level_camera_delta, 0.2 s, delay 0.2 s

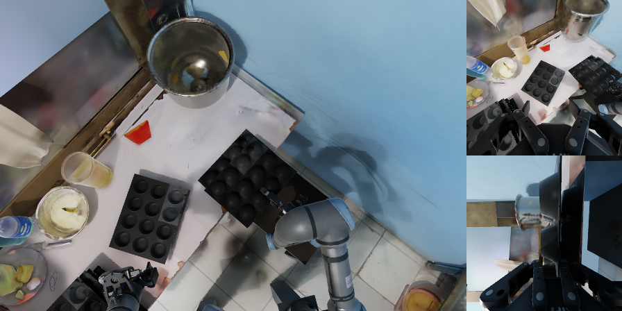R 128 1411 164, -75 1 66, 1 100 0, 29. L -302 1057 -115, -11 88 46, 97 0 24, 88. Camera 1478, 0 98 22, 100 0 0

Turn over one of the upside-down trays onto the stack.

R495428497532500473471
